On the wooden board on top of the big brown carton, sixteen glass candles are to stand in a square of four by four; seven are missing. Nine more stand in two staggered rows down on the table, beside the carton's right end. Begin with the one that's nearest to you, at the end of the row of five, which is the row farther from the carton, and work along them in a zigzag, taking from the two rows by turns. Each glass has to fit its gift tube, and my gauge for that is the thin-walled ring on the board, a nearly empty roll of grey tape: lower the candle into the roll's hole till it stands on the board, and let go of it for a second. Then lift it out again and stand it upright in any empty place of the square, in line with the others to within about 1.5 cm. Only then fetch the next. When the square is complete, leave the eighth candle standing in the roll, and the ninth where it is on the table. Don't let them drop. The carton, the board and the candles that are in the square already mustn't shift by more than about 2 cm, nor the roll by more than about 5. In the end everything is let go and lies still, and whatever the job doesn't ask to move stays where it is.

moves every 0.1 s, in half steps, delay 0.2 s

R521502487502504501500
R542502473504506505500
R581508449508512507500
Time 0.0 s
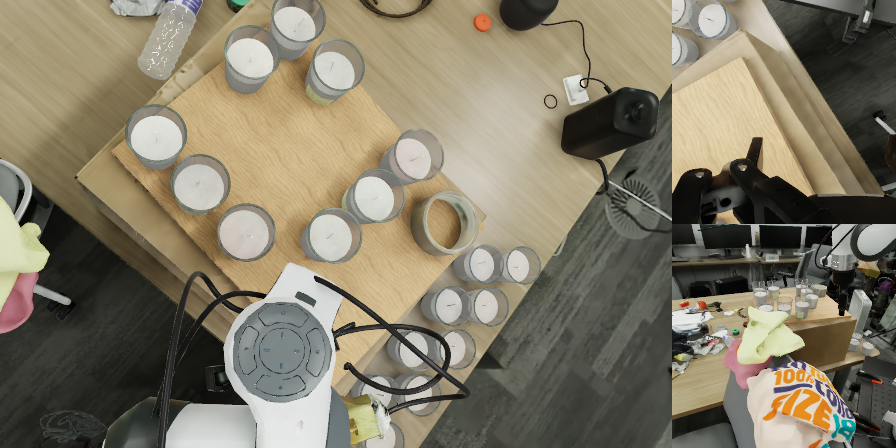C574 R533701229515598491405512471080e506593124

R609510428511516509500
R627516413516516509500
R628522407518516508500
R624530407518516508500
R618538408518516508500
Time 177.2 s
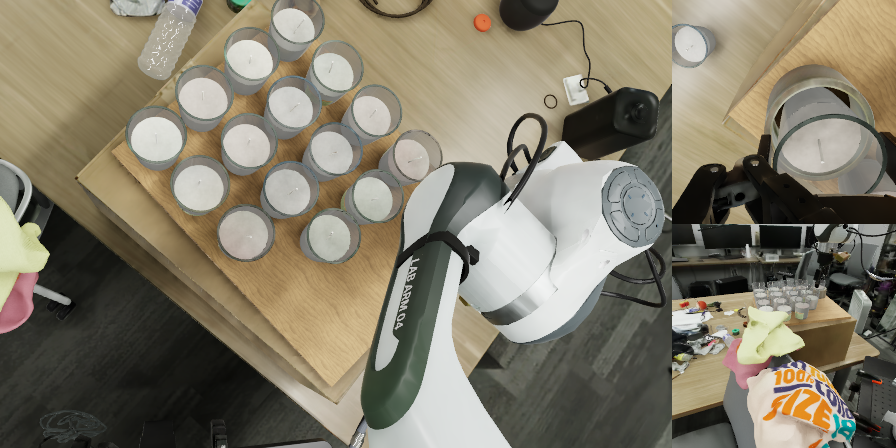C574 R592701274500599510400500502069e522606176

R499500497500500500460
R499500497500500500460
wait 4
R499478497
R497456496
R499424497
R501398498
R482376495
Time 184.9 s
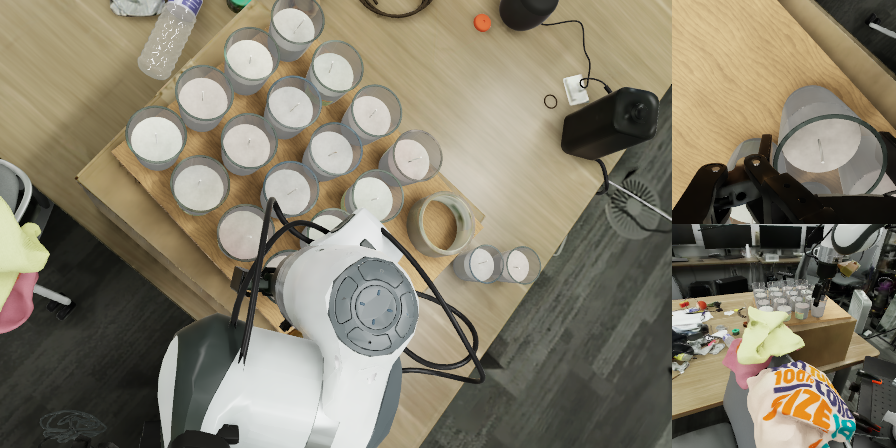C574 R536700255501599511400500502069e510593140

R501500498500500500507
R503496502
R504494505
R504494505
R504494505
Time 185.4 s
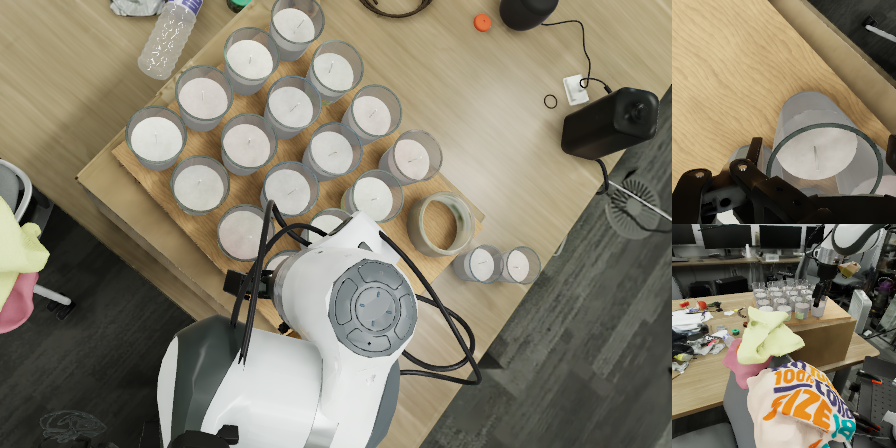C574 R535701254500599510400499502081e510593140

R504496505
R505498503
R505498503
R503480502
R502460501
R503432499
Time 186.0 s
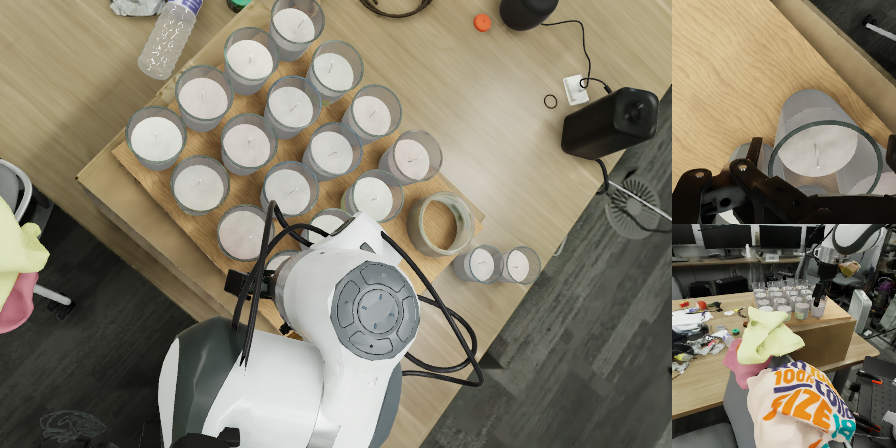C574 R536700254500599511400499502081e510593138

R505412496
R551420499498488499500
R599436503499476497500
R640468508498466499500
R661494512498464499500
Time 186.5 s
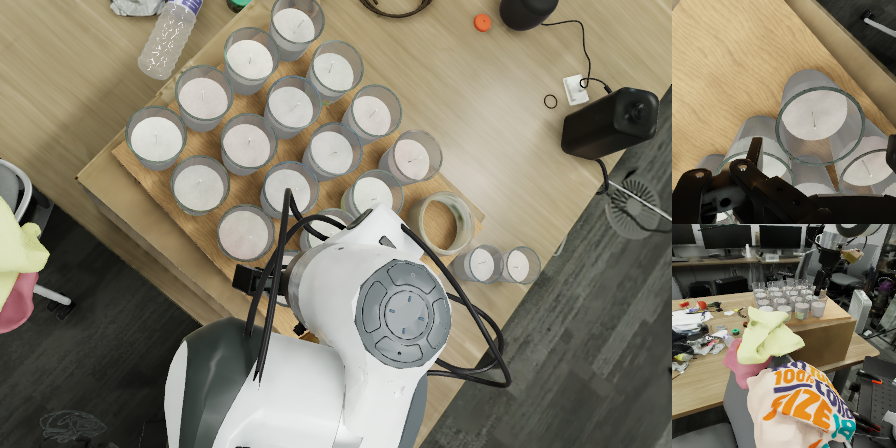C574 R540687256500599514400500497081e510593137

R665516521497462501500
R661528528496462500500
R658538534495460502500
R659544536495460502500
R659552536496460500500
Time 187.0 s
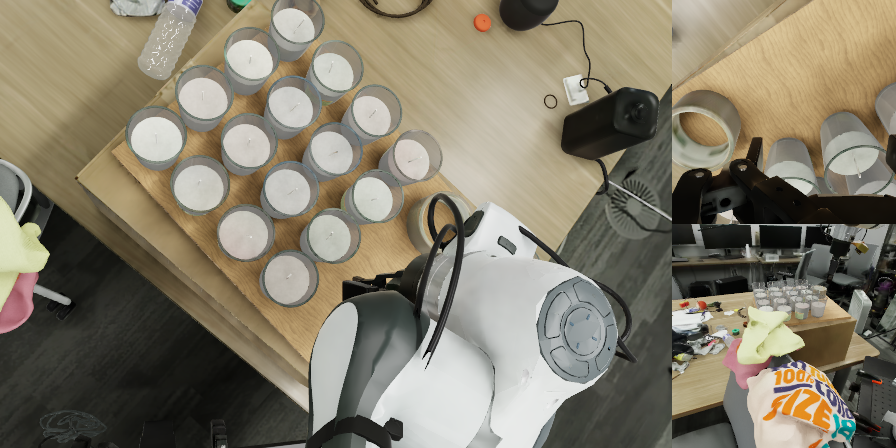C574 R570686256496599516404501473081e515594145

R661558536496460500500
R657566535496458500500
R655572534497458501500
R651584537497458501500
R647594537496458503500
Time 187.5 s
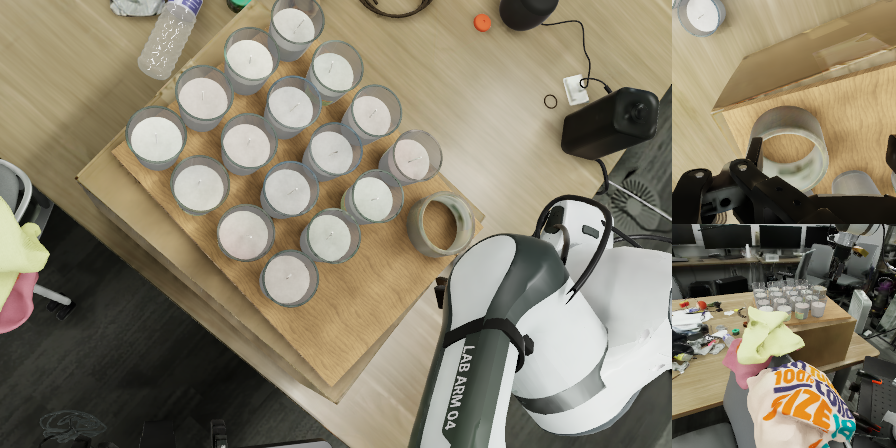C574 R599695259492598517414501450081e523602166

R639606539496458503500
R631616541498458503500
R617630541498458503500
R606638539498458503500
R590648537498464503500
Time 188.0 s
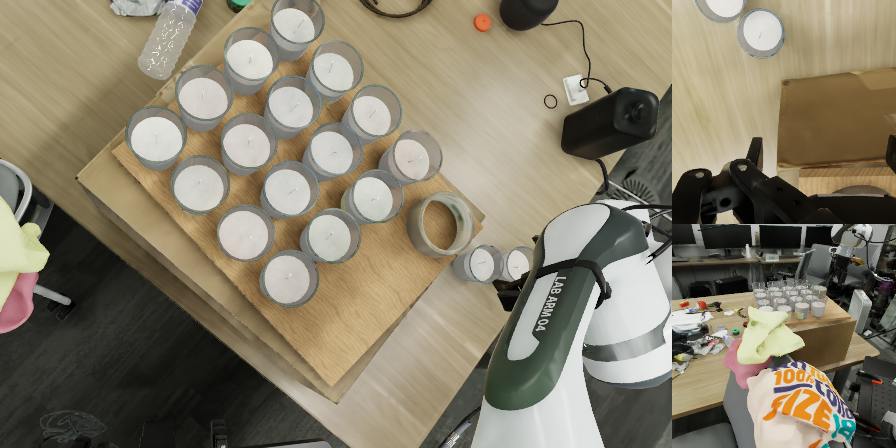C574 R624712261487598515429501429081e538619182

R576654536500468504500
R554654530498478503500
R536652525499486502500
R518634521499492502500
R507616520
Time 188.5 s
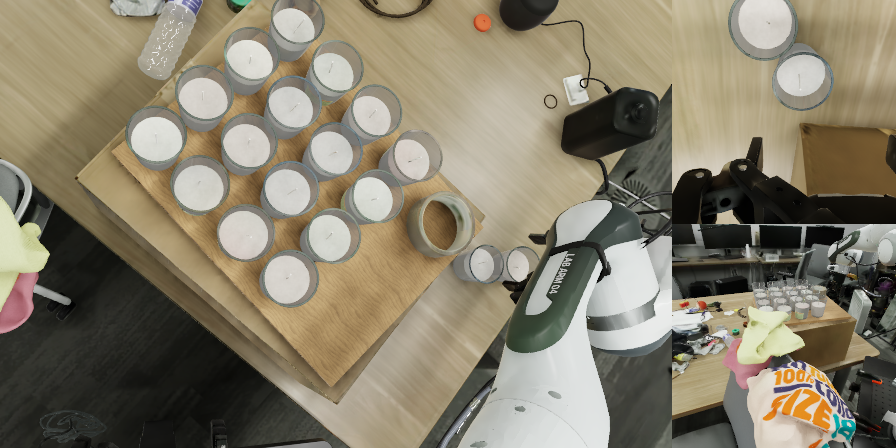C574 R637740263483598512443500418081e553640190

R497586514
R491562509
R492536507
R492520507
R492512507
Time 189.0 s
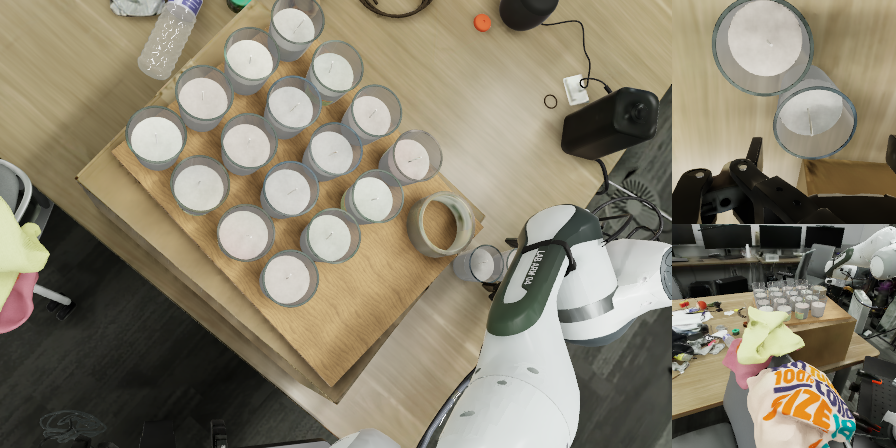C574 R638756263482598511444499417081e556650192

R492510507
R493510505
R491510504
R495510502
R495506502
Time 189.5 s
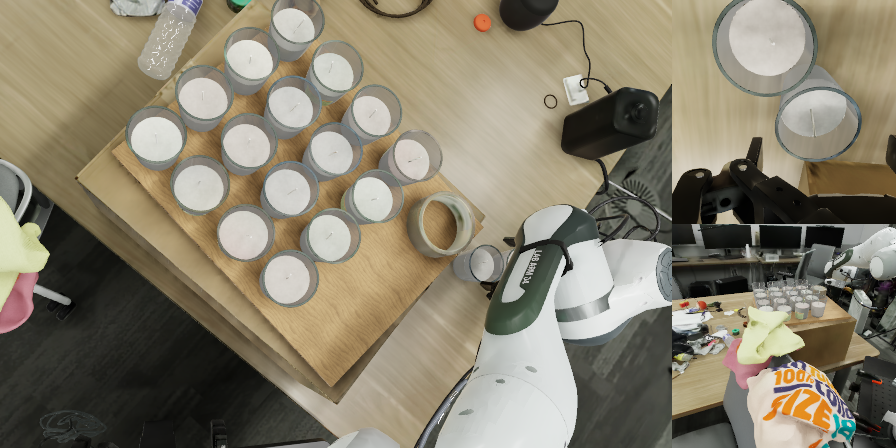C574 R637756264482598512444500417081e556650192

R497504501
hold
hold
hold
hold
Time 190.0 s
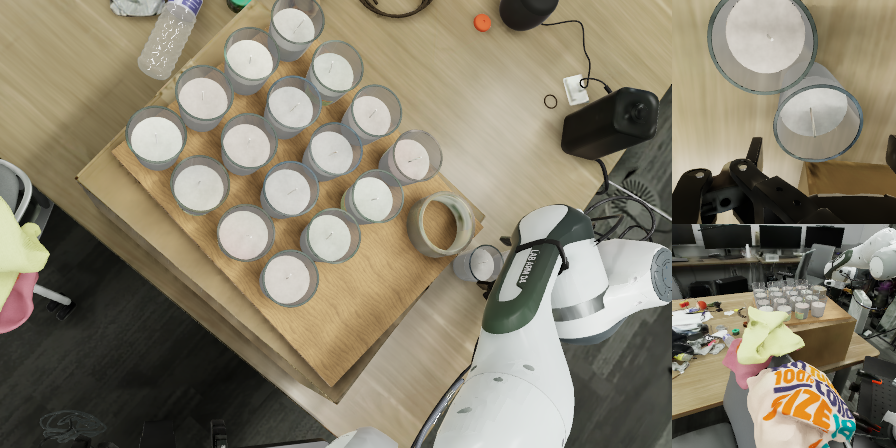C574 R637757264482598512445500417081e556650193

hold
R508512502
R515524506
R515536506
R517544507
R516546504
R514544503
R511534501
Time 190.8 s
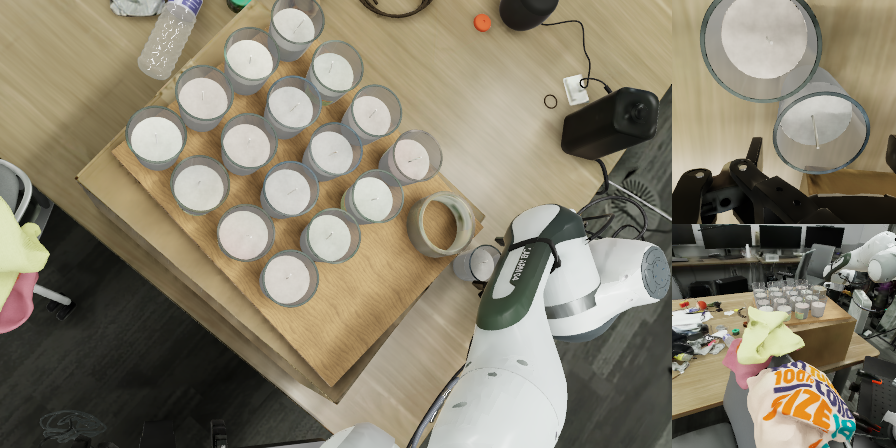C574 R636763264482598511445499417081e557653193

R506526501
R505514503
R505506503
R504500505
R504498505
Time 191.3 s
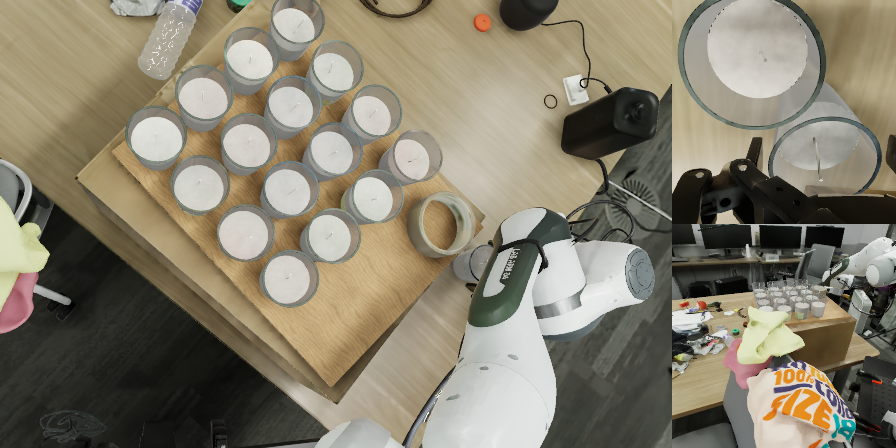C574 R637768263483598510444499417081e557656194

R504498505
R504498505
R504498505
R504498505
R503500504
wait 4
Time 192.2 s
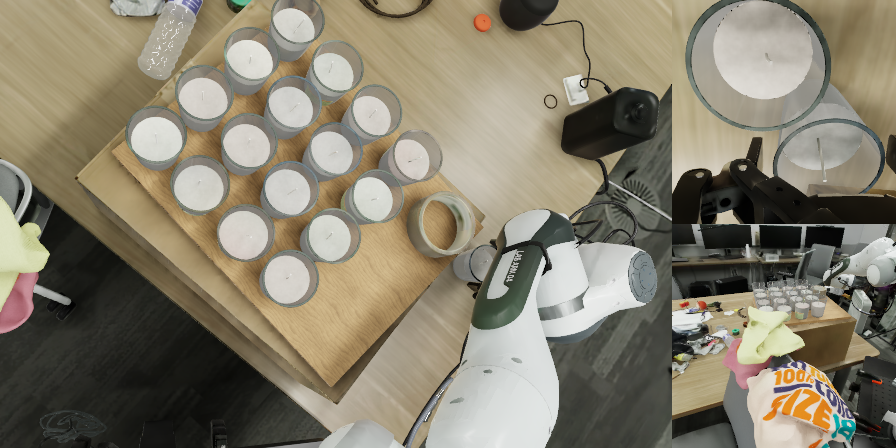C574 R637768264483598512444500417081e558657193

hold
hold
hold
hold
R499498497500500500460
R499498497500500500460
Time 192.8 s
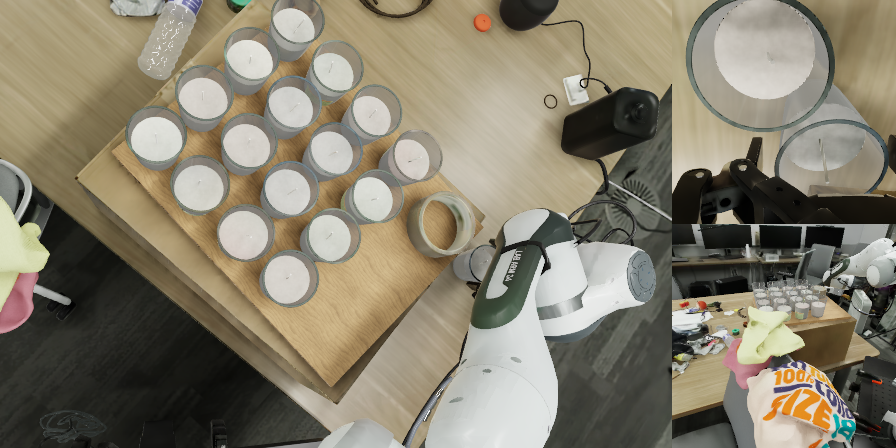C574 R637768264483598512444500417081e558657193

R499498497500500500460
R499498497500500500460
R499492497498500499460
R499492497500500500460
R499492497500500500460
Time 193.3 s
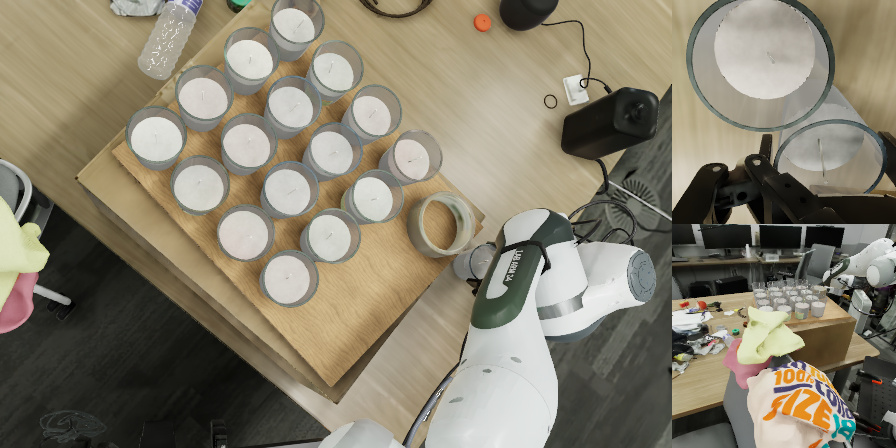C574 R637768264483598512444500417068e558656193

R499492497
R499492497
R499492497
R499492497
R486472488
R474452476
R466422471
R459398470
R464366475
R467348477
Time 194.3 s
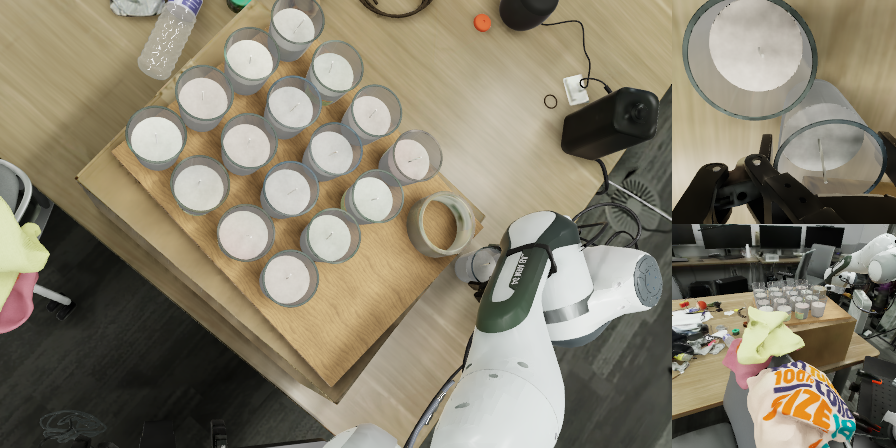C574 R635759263482597513444501417068e556648192

R472336477
R477332480494502499490
R478334483494504499490
R477340487494504499490
R470344492494504499490
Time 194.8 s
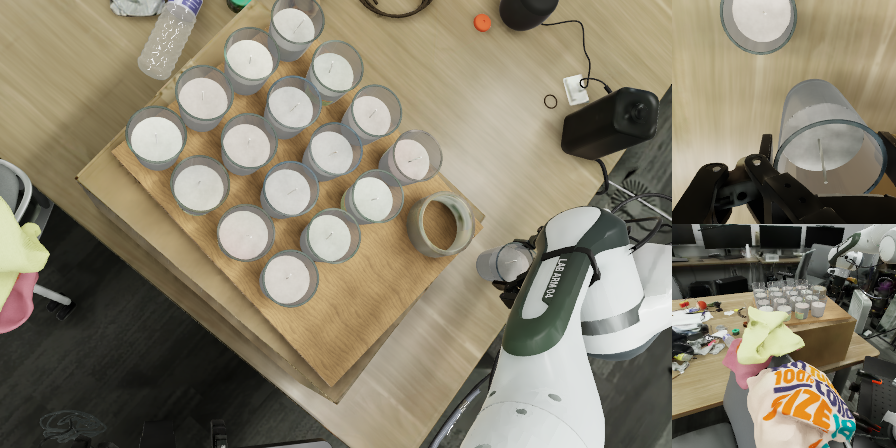C574 R634732262482597514446502416068e551634188

R467346498494506499490
R460348505492506498490
R456350510492506498490
R441358515493504496490
R427366519495504497490
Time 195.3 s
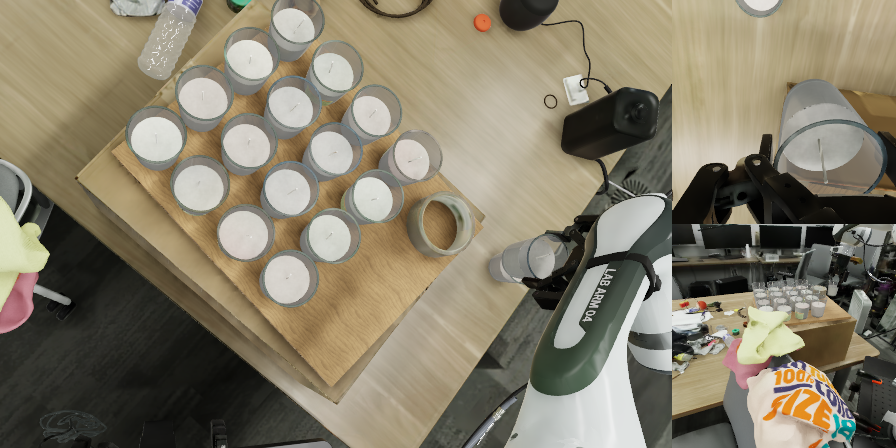C574 R626700264481597514446501416068e544622182

R407386523495506497490
R390402528495506497490
R379436528495506497490
R371464526495506497490
R384496519495506497490
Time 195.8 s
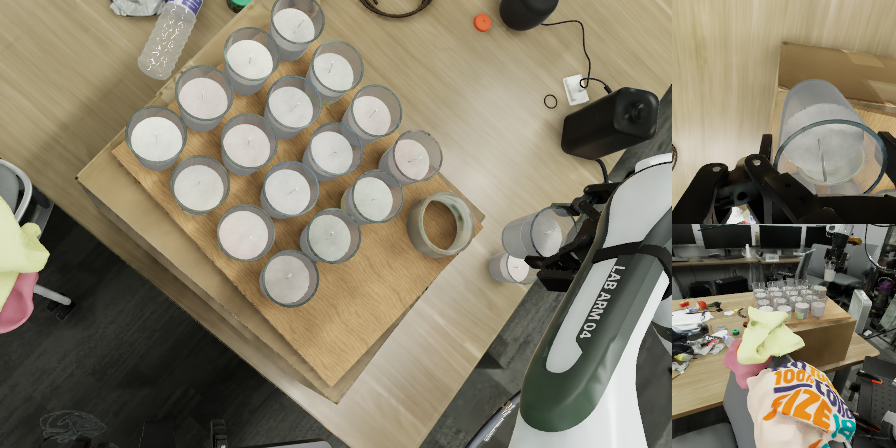C574 R611681270481597513446501416068e537614180

R402514519497506498490
R431526509497506496490
R452528500498506495490
R474520493500506496490
R486508492500506496490
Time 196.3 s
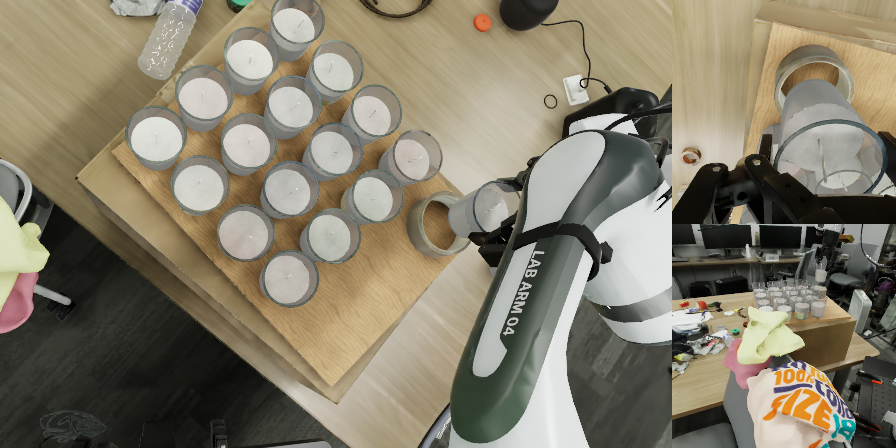C574 R593682275480597511447499415068e529609177

R495500493500506496490
R497494496501506494490
R498494499501506494490
R498496499501506494490
R496496500500506496490
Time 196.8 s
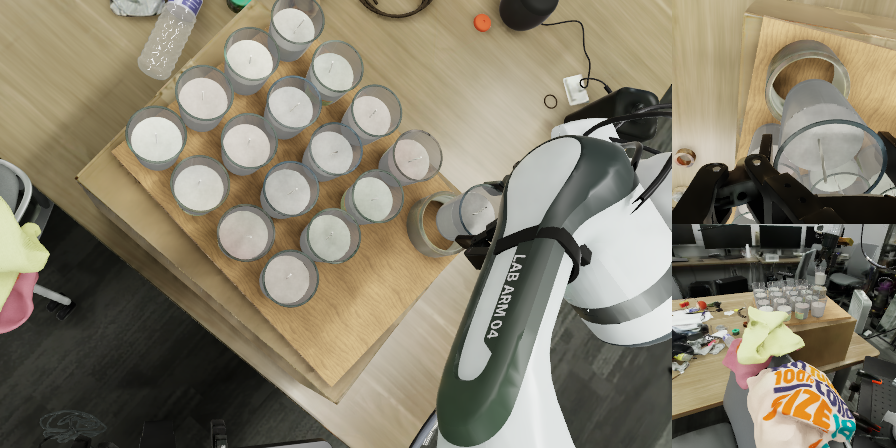C574 R592683274481598511446499416068e527607176

R494498499
hold
hold
hold
R504502500
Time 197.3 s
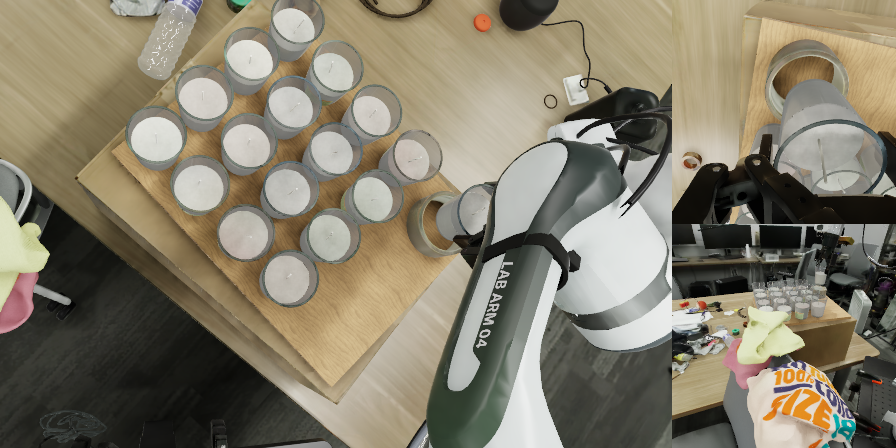C574 R591683274483598511444500417068e526606175

R504500500
R503500502
R503500502
R508518507
R512536511
R512554511
R509568509
R505572507
R500568504
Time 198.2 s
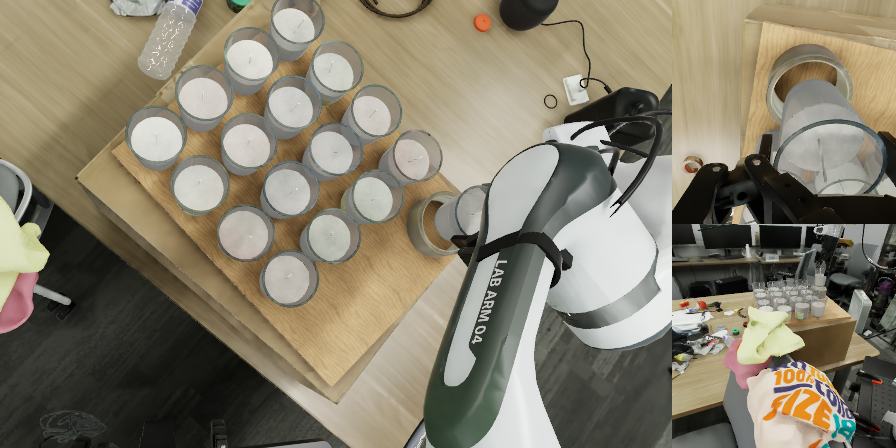C574 R592688274484598511443500418068e526607175

R496556503
R495548502503496504490
R495536504503494504490
R497530505505494503490
R498520508505496503490
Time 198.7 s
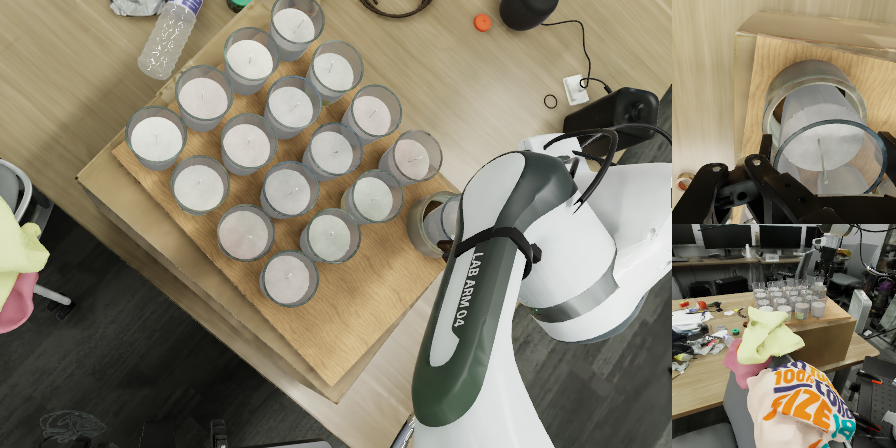C574 R592698273484598510442499418068e527608177

R498514508505496503490
R497508510504496505490
R497504510504496505490
R497504510504496505490
R497504510504496505490
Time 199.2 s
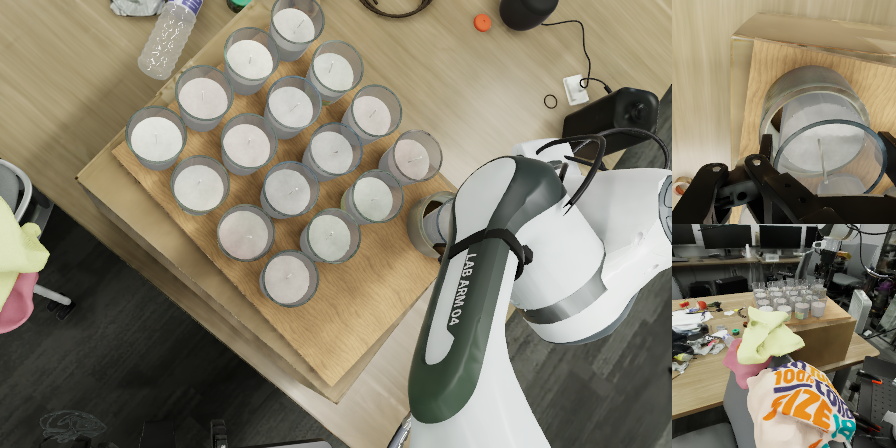C574 R592700273485598510443499418068e527608177

R497504510503496504490
R499504506
R503504504
R503502504
R505498503
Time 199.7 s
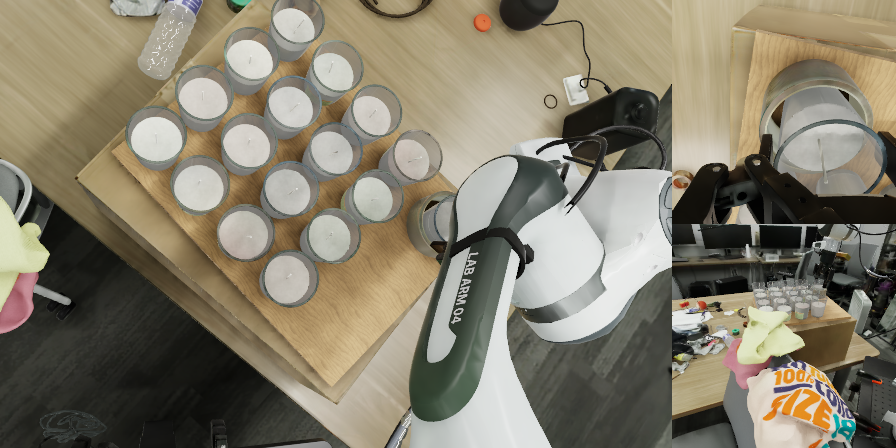C574 R591701274483598511444500417068e527608177

R505498503
R503498502
hold
hold
hold
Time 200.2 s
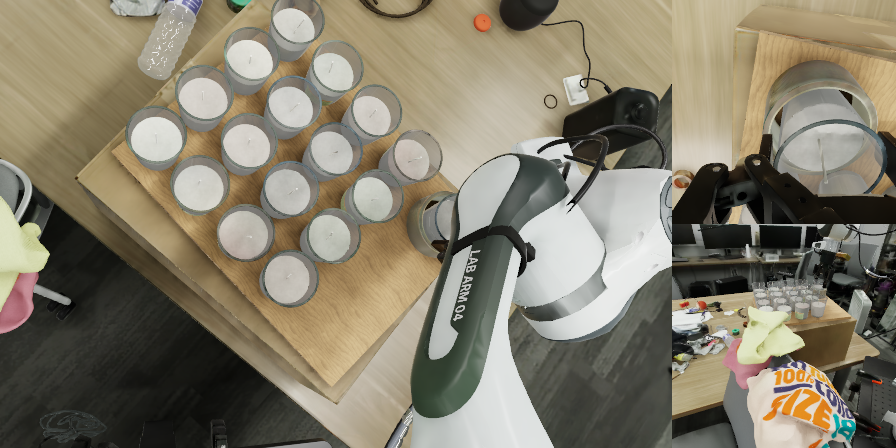C574 R592701274483598511444500417068e527609178

hold
R497498496
hold
hold
hold
hold
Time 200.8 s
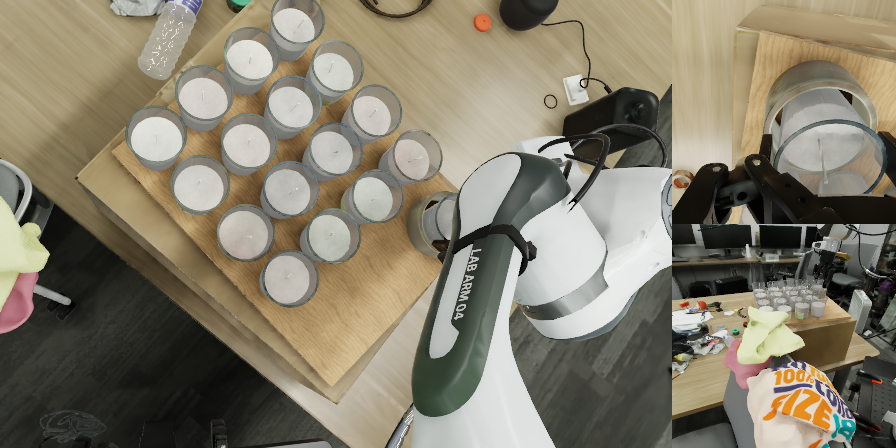C574 R592700274483598511444500417068e527609178

hold
R500500500500500500514
R500500500500500500513
R500500500500500500513
R498500499500500500508
R497504498
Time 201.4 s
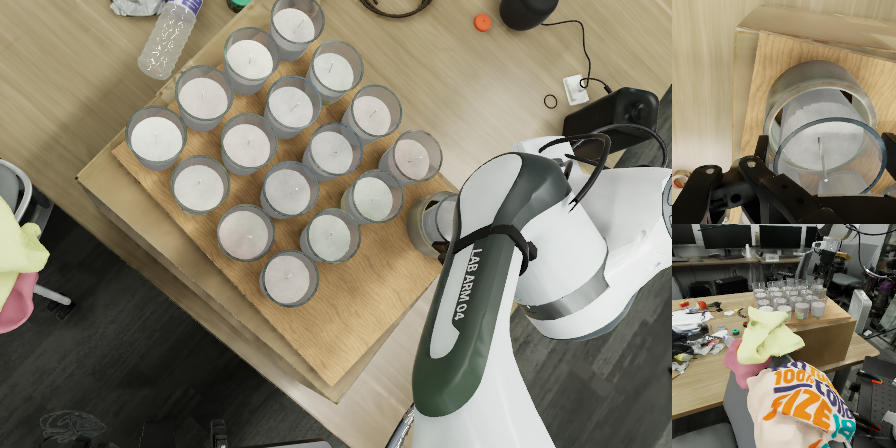C574 R592700274483598511444500417081e527609178

R497506496
R497506496
R497506496
R497506496
R499506497
R499504497
R499484497
R498462499
R498436495
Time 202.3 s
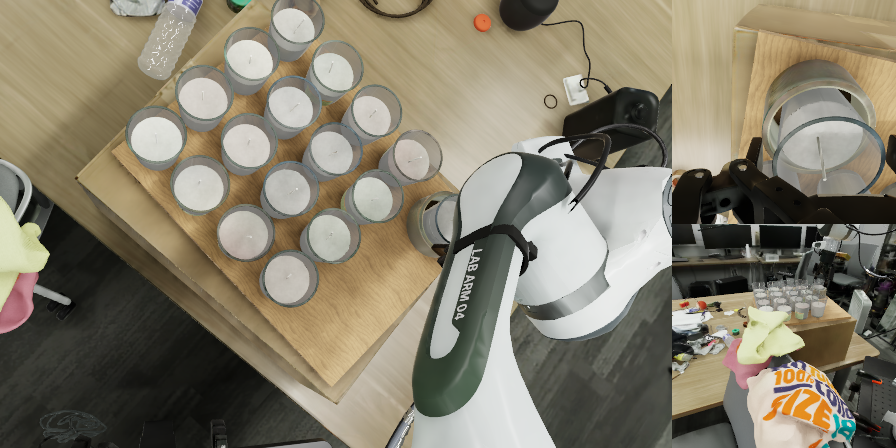C574 R592700274482598511444499417081e527608177

R499414490
R502406451
R506408412
R510424372
R506440347
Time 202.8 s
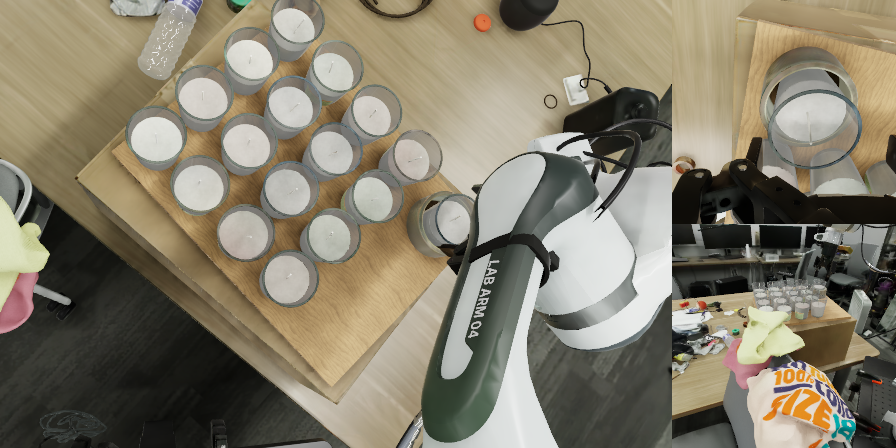C574 R591689271481598512445500416081e526605172

R500456341
R493468345
R489476365
R488482383
R488488411
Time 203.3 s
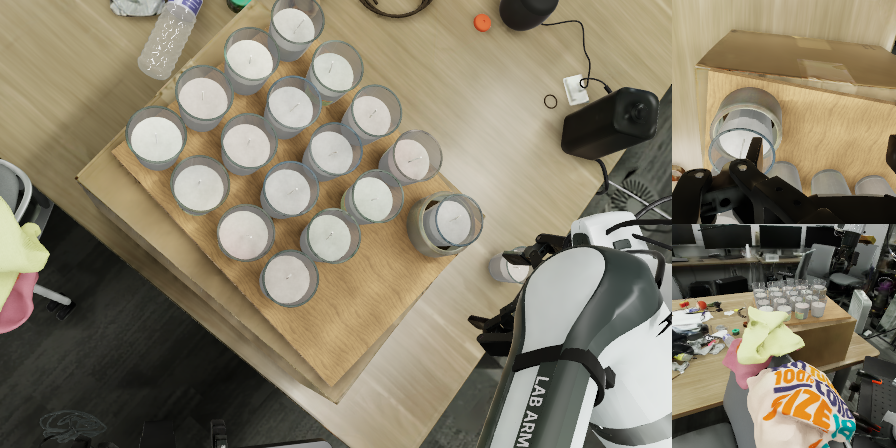C574 R594679246482598512443499418081e522598157

R493494432
R496498454
R500500472
R504500481
R506500485
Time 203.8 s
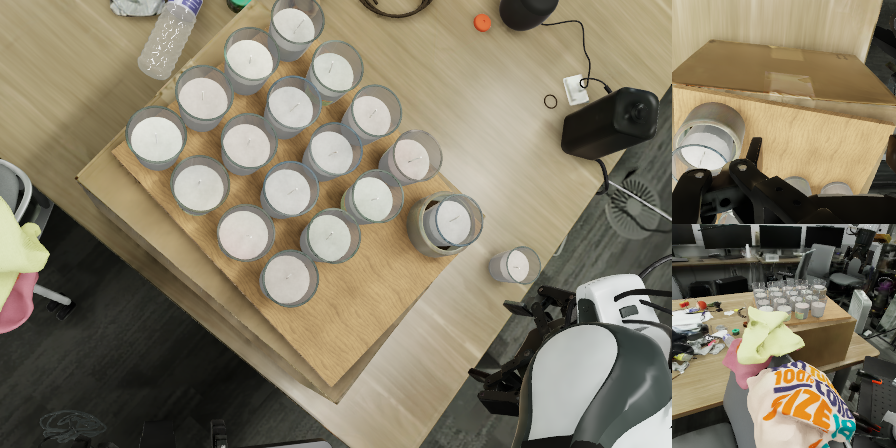C574 R592678236481597512444499417081e518595147

R507500488
R509498489
R508498491
R505498496
hold
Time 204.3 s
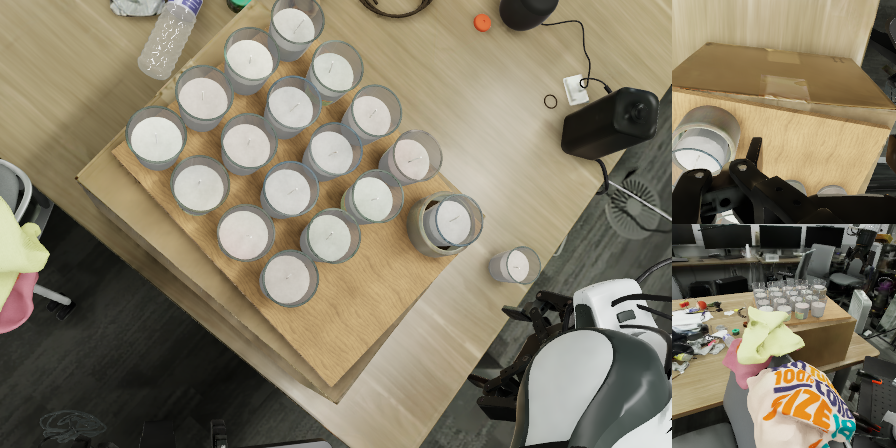C574 R592678234482598511444499417081e518594146

hold
R498500503
hold
hold
hold
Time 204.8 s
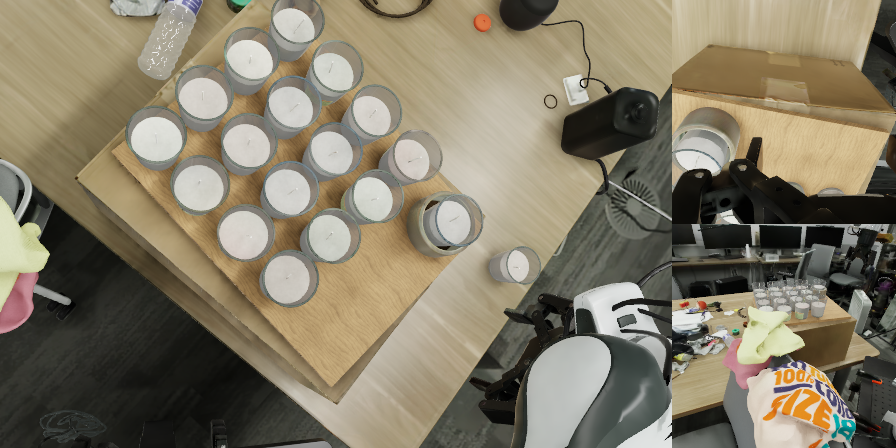C574 R592678234483598511445500417081e518594145

hold
hold
hold
hold
hold
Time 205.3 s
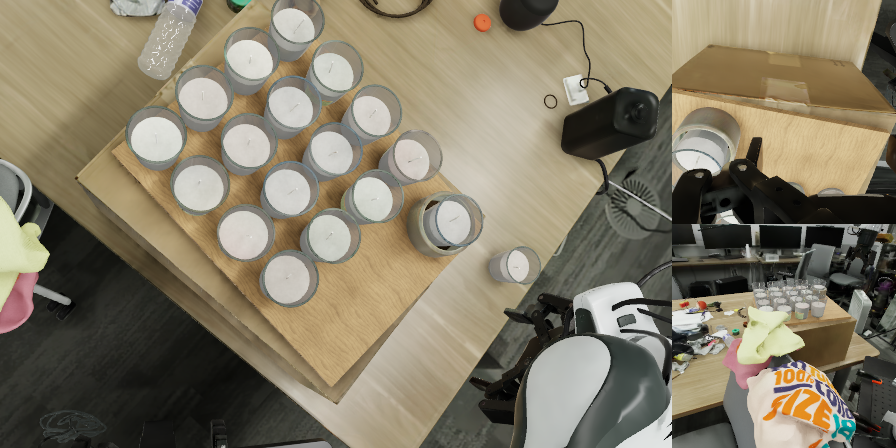C574 R593678234483598511445500417081e518594145

hold
hold
hold
hold
hold
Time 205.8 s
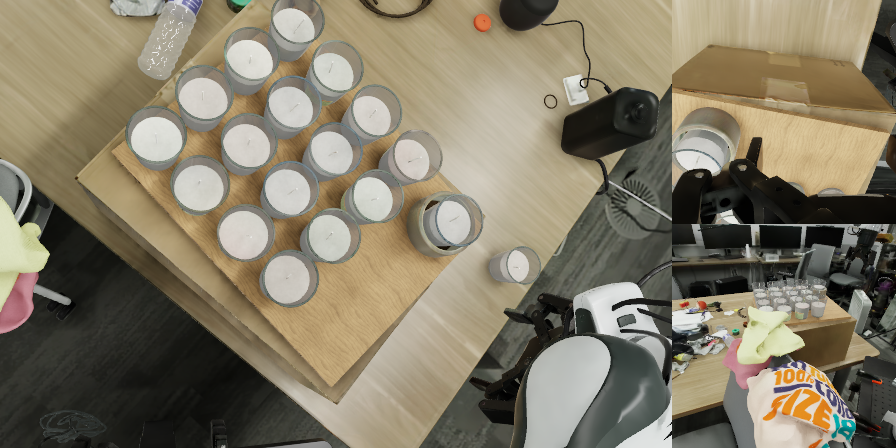C574 R593678234483598511445500417081e518594145

hold
hold
hold
hold
hold
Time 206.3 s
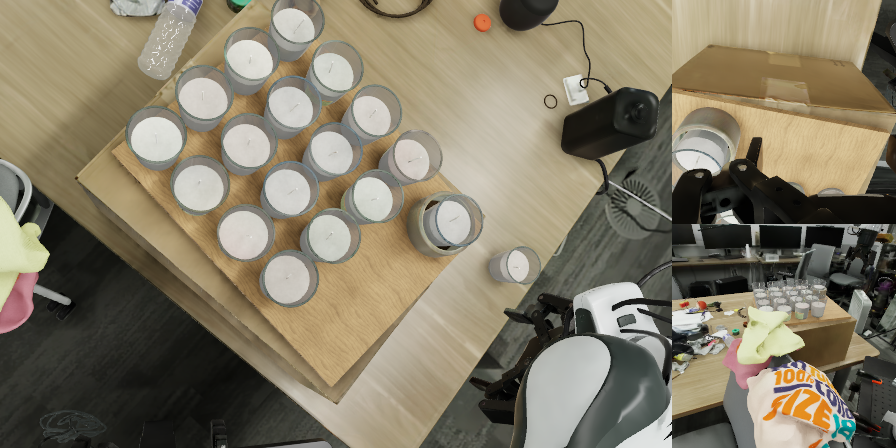C574 R593678234483598511445500417081e518594145

done
